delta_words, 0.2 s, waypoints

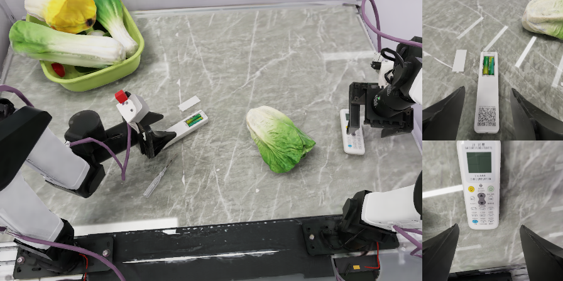R 375 643 392, 6 94 33, 99 -2 -11, 80. L -109 638 399, 80 12 59, 59 -1 -81, 59. Camera 715, 0 87 49, 100 0 0

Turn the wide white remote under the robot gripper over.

R left 2 down 1 away 7 tipaway 2 tipleft 1 open 1 L right 0 open 1
